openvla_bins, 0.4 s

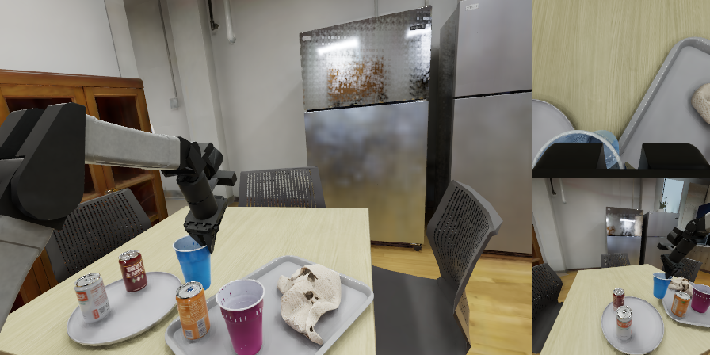R -133 167 656, 14 73 67, 96 6 -27, 5. Camera 453, -11 -97 -23

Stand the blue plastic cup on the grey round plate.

92 129 133 128 110 123 12
